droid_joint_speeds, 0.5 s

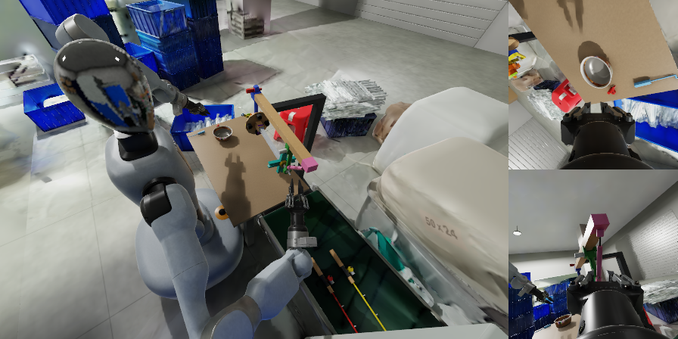R joints -60 12 -5 95 104 27 -63, 452 -245 668, 47 80 37, 88 -40 -26, 28. L joints 52 57 28 -132 5 2 -6, 345 492 581, 67 14 -73, -66 55 -51, 23. Camera 75 -585 1304, 32 57 -76, 87 -49 0

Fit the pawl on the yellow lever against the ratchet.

[0.00, 0.00, 0.00, 0.00, 0.00, 0.00, 0.00, 0.72, 0.19, -0.15, -0.02, 0.03, 0.34, 0.32, -0.02, 0.76]
